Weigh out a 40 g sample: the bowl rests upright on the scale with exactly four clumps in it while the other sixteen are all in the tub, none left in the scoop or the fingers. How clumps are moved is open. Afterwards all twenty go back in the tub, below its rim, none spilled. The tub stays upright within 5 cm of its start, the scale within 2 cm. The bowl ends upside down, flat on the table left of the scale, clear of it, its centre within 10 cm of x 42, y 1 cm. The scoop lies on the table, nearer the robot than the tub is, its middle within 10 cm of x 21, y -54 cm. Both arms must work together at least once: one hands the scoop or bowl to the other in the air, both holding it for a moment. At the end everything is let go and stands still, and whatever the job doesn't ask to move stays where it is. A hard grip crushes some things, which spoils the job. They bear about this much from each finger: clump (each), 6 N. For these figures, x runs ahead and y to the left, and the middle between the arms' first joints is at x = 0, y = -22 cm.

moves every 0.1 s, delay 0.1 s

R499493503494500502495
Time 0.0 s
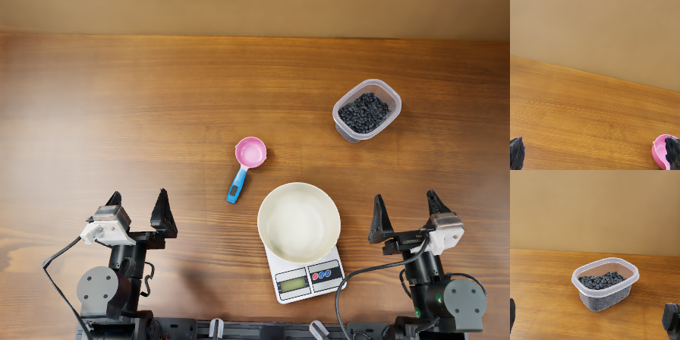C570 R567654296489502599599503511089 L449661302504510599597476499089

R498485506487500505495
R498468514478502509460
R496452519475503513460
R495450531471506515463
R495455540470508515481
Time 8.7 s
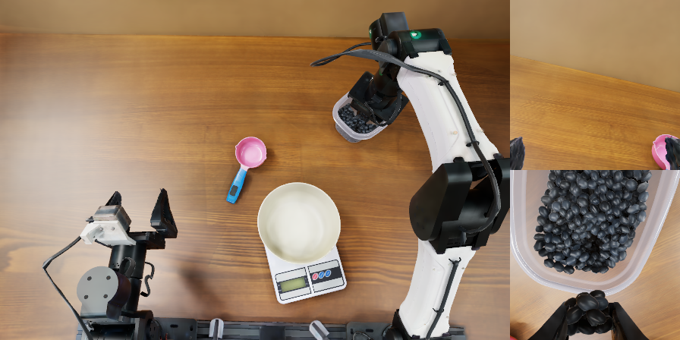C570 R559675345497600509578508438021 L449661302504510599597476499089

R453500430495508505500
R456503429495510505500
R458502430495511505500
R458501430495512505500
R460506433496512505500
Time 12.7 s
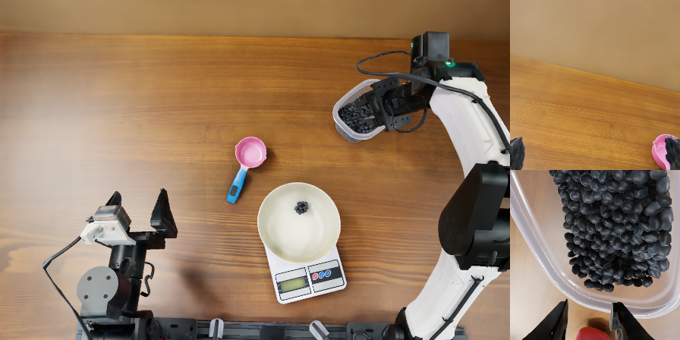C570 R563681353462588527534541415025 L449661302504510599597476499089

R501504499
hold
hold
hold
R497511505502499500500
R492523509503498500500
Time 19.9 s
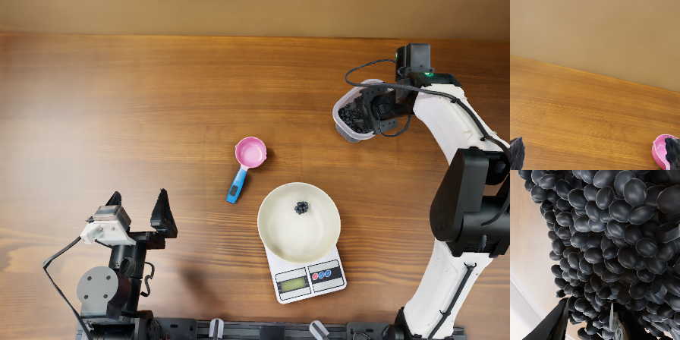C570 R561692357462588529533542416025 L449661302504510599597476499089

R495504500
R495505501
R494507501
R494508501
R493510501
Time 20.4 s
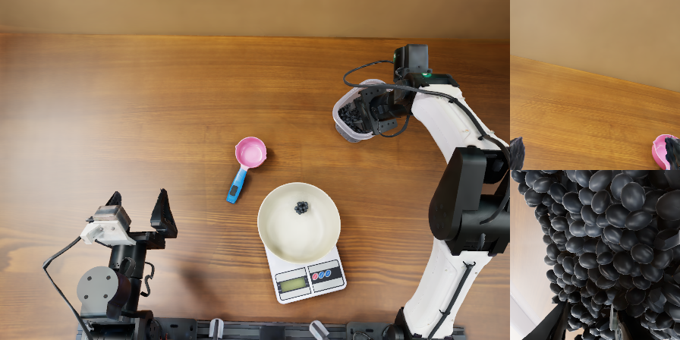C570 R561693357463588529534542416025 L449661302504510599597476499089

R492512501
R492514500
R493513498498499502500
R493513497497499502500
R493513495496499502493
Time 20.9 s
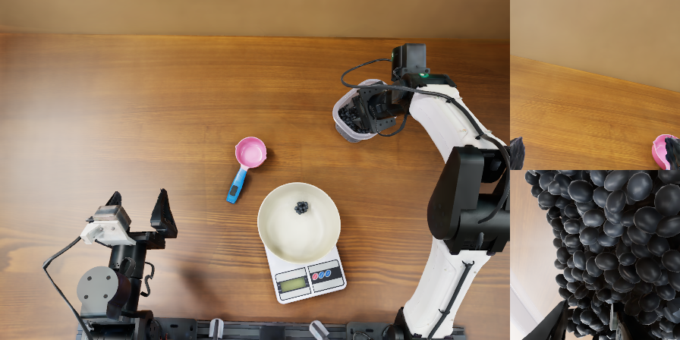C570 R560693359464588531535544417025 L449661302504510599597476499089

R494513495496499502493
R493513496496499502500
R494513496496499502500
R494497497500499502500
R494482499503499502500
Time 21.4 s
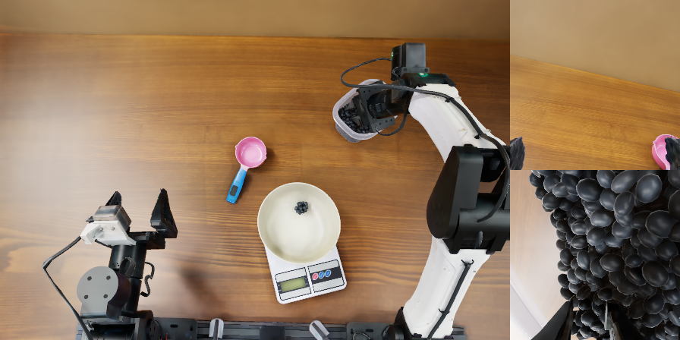C570 R560693360464588532535544417018 L449661302504510599597476499089

R494471500506499502500
R494459502508499502500
R494460501508499502500
R495463501508500502500
R496470500506500502500
R496475499505500502500
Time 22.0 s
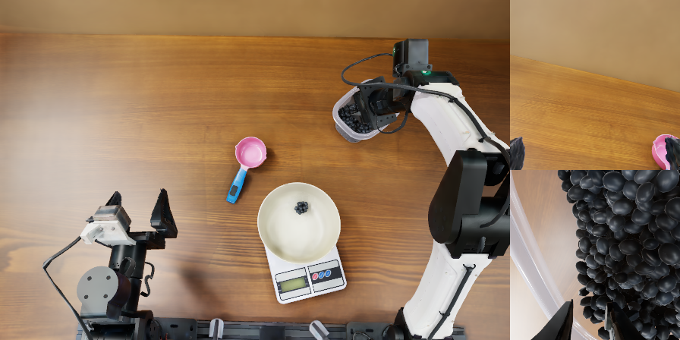C570 R559689360464587535535547419018 L449661302504510599597476499089

R496478498504500502500
R496478498504500502500
R497480499504499502500
R498487499
R499496499
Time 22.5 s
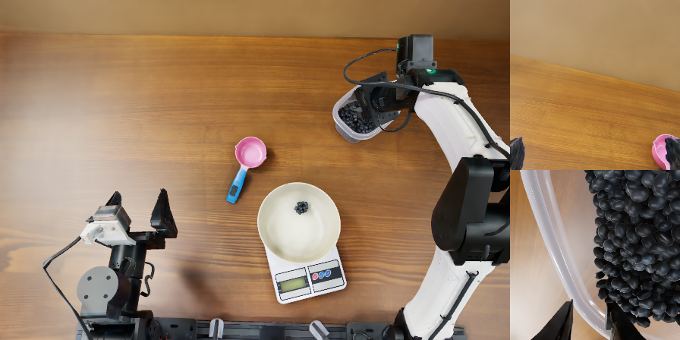C570 R559683361463585538535551421018 L449661302504510599597476499089

R500502498
R500503499
hold
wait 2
R505507493496500500507
R509513486492500500507
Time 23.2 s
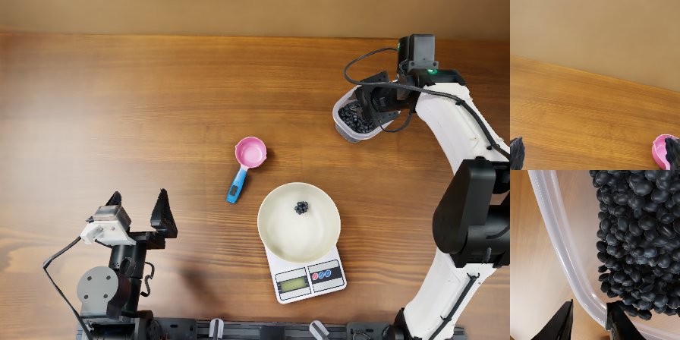C570 R558683360462584538535551421020 L449661302504510599597476499089

R507522486491500500500
R503528491493500500500
R502530497495500499500
R500532500496500499500
R501529500495500499500
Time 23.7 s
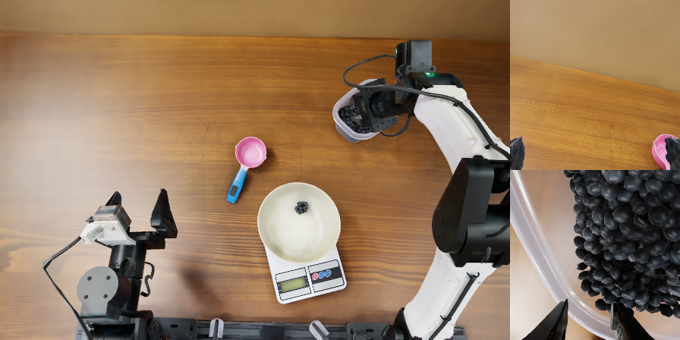C570 R558686357462586534534547419025 L449661302504510599597476499089

R503524498495501499500
R503519498495501499500
R503517498496501499500
R503517498496500499500
R503517498496500499500
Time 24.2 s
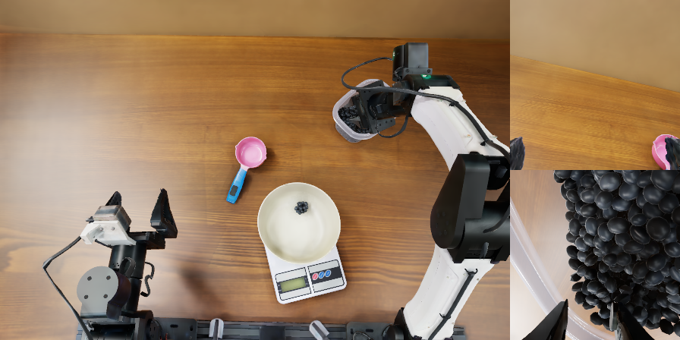C570 R558689357462586533534546418025 L449661302504510599597476499089

R503514498497501499500
R503507500
R503503500
R502502500
R501502500
R501502500
R501502500
R501502500
R500502500
R500502499
R500502499
R500502499
R500502499
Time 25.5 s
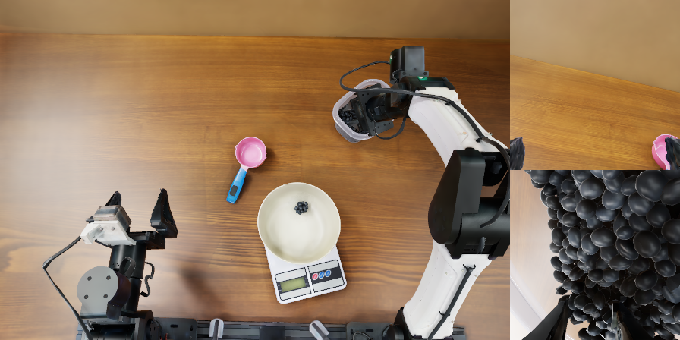C570 R558693357462587531534544417025 L449661302504510599597476499089

R500502499
R500504499
R501506499
R500508499
R499509499
R498511498
R498511497497499501500
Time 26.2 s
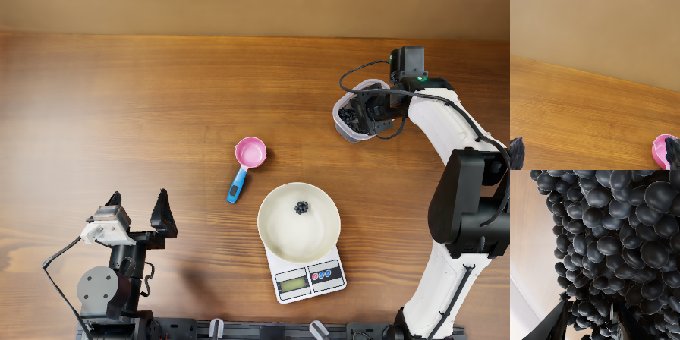C570 R558693358463587533535546418025 L449661302504510599597476499089

R498510496497500501500
R497510497
R498509497
R499508496497500501500
R499507496497500501493
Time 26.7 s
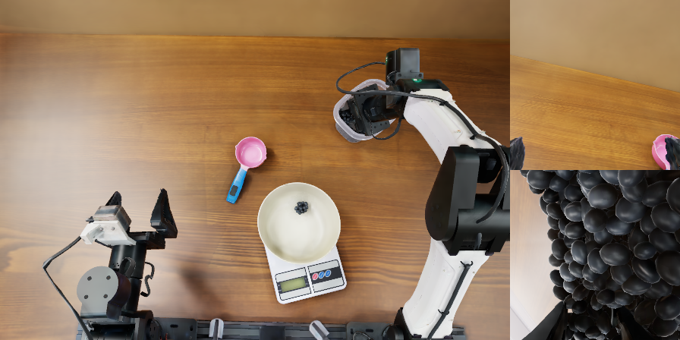C570 R557695359462587532535546419025 L449661302504510599597476499089

R499506496497500501493
R500506496497500500500
R500506496
R500490499501500501500
R500474503505500501500
R500462505508500501500
R500451506511500501500
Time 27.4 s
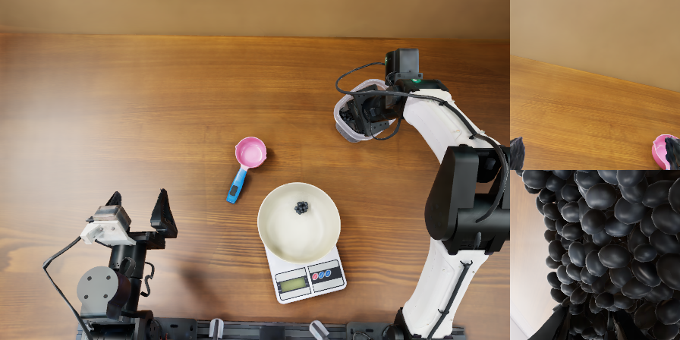C570 R557695359462587532536546418021 L449661302504510599597476499089

R500452507511501501500
R500456506510501500500
R500463506508500500500
R500466505508500500500
R500466507509500500500
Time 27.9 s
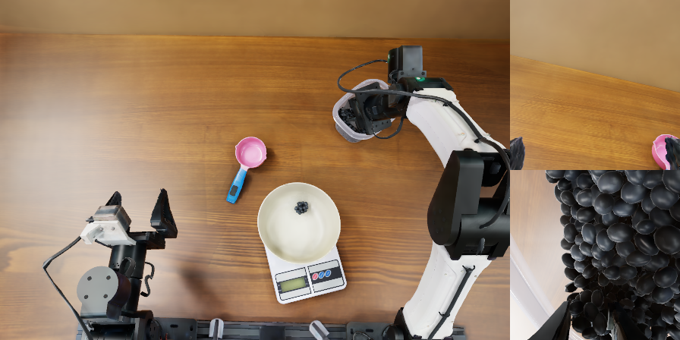C570 R557692358462586533535546419021 L449661302504510599597476499089

R500466508509500500500
R500468507508500500500
R500476506506500500500
R500486504504500500500
R500494503
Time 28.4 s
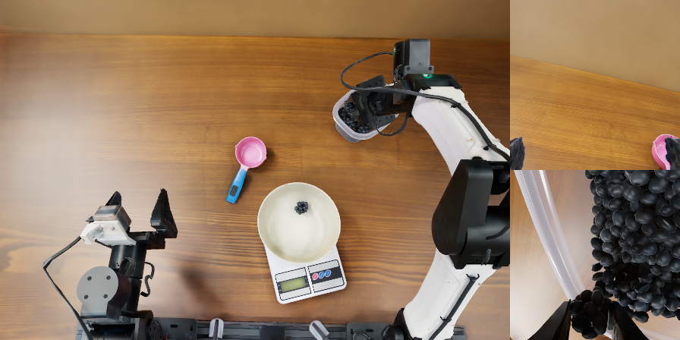C570 R557685359462584538535551421021 L449661302504510599597476499089

R500497503
R500498502
R500498502
R500498502
R500498502
R500498502
R500498502
R500498501
R500498501
R500498501
R500498501
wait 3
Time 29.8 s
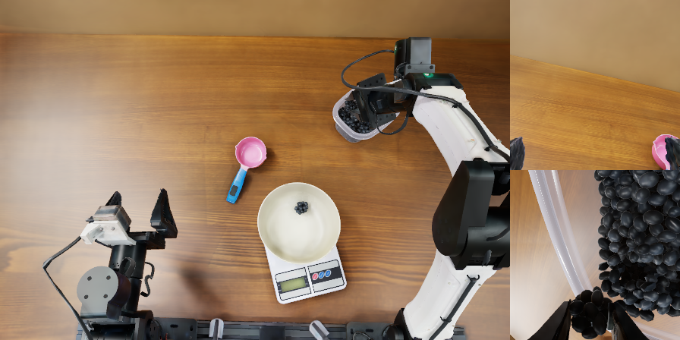C570 R557684360462584539535552422021 L449661302504510599597476499089

hold
R501488496500495498500
R502475493500491495500
R493474472500483491500
R484478453502477487500
R476488434501472484500
R469501420498469482500
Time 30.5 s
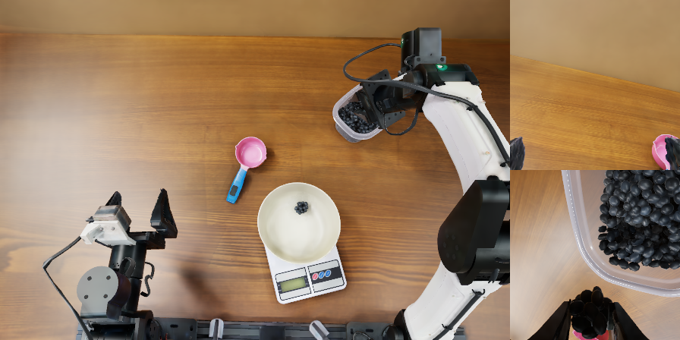C570 R553671348464587533552549430021 L449661302504510599597476499089

R470510417496468481500
R474512417496469480500
R476511418496470480500
R477510418496470479500
R479511420496471479500
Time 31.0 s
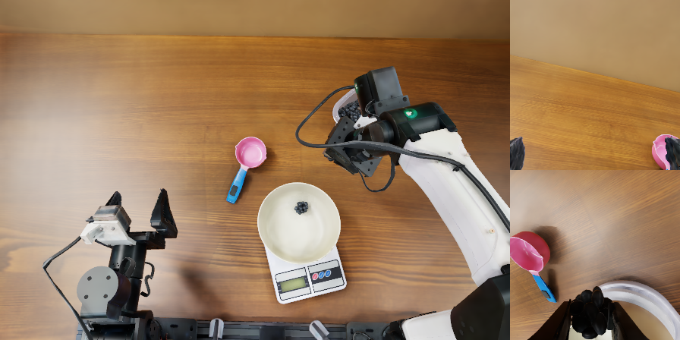C570 R538668318471594519582534454021 L449661302504510599597476499089

R481513422497472479500
R488531439497477482500
R495547455497482484500
R504560475496489486500
R509563484496492488500
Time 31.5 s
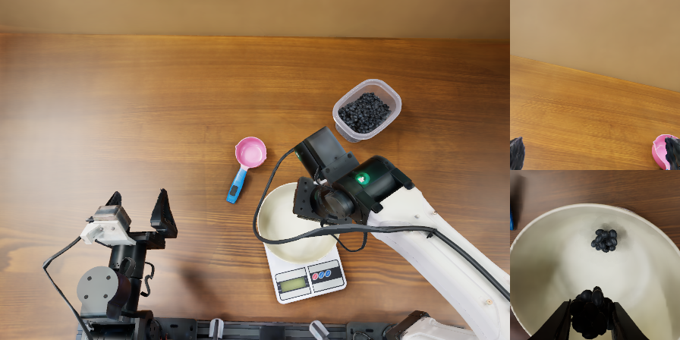C570 R526673294483598512597519483021 L449661302504510599597476499089

R511556489495494489500
R512551487493494489500
R510537487494495491500
R510527487494496492500
R510521487495496493507
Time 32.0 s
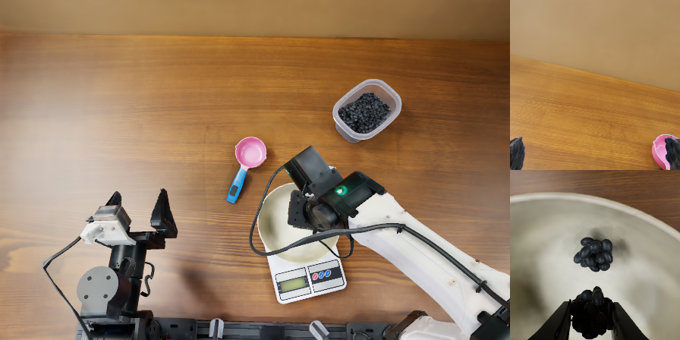C570 R527686294487598512598515487021 L449661302504510599597476499089

R509520488495497493507
R509508488495496493500
R509496488495495492500
R508472495497492492500
R502449507501490495500
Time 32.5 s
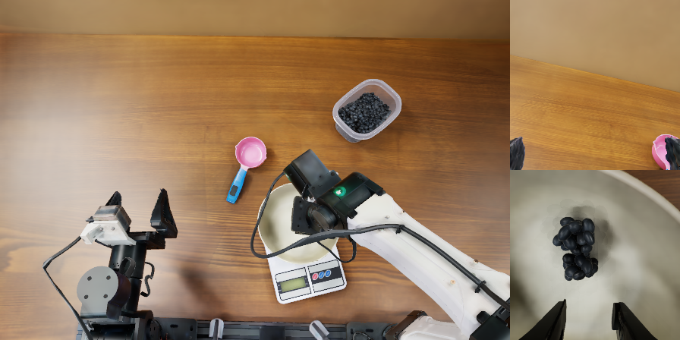C570 R529685290493600506599508489027 L449661302504510599597476499089

R508451532505482494500
R519464550506475491500
R532486564504470487500
R539504568502467483500
R542511568501465482500
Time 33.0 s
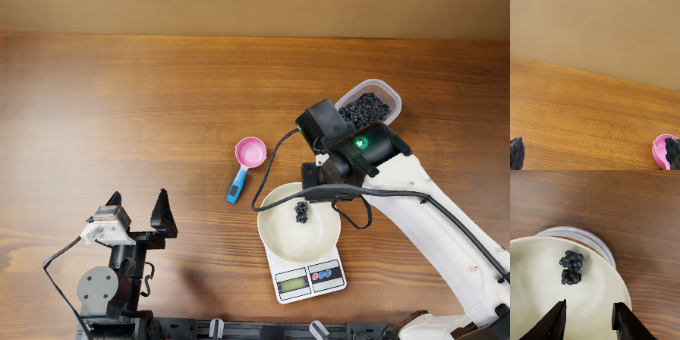C570 R535668305499599511599500511027 L449661302504510599597476499089

R542511567501464482500
R542510568501463483500
R541510569501463483500
R540511567500464483500
R539512565499465483500
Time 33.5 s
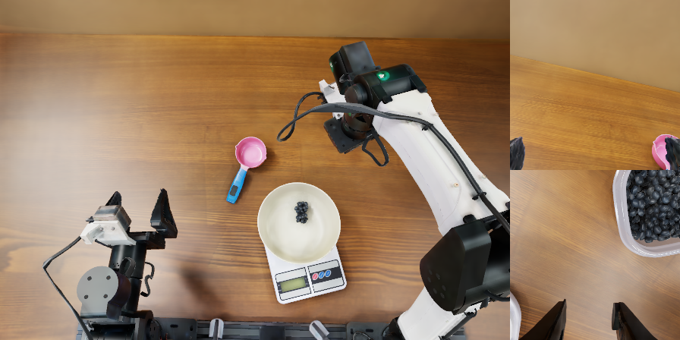C570 R551670333511598518586481548027 L449661302504510599597476499089

R532523550499470485500
R525534536498475487500
R516538517496482490500
R512539506494487492500
R511534497493492494500
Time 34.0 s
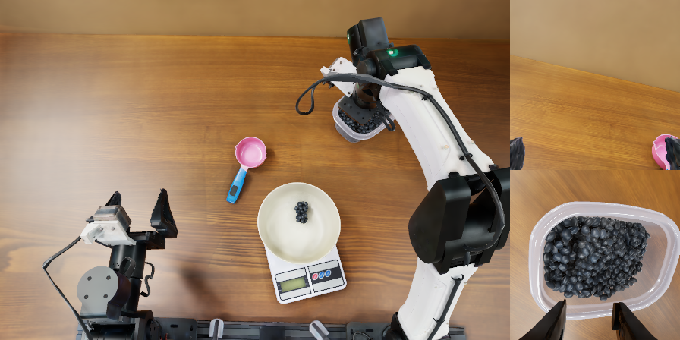C570 R560675352518594528564467570027 L449661302504510599597476499089

R510528493493496496500
R509524493493498497500
R509521494494500497500
R508520494494500498500
R508520494494501498500
